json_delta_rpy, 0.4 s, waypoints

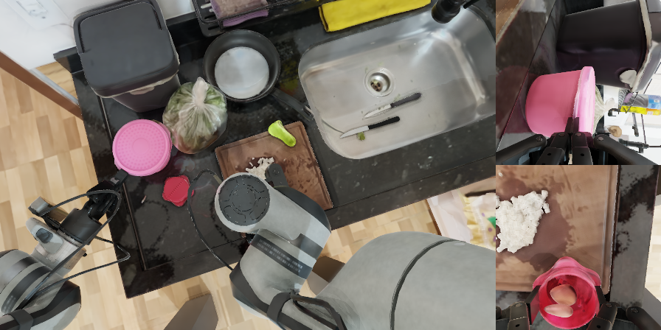R 321 -52 69, -1 0 -100, -100 -3 1, 62. L 488 196 82, 64 -75 -17, 11 -13 98, 2. Camera 289 -51 861, 17 -5 -98, -31 -95 0

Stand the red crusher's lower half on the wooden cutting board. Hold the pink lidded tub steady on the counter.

{"right": {"position": {"x": 1.8, "y": -32.5, "z": -12.2}, "rotation": {"roll": -0.2, "pitch": -0.2, "yaw": -10.3}, "grip": 0.25}, "left": {"position": {"x": -0.4, "y": 1.6, "z": -1.0}, "rotation": {"roll": 0.1, "pitch": -0.2, "yaw": 0.0}, "grip": 0.00}}
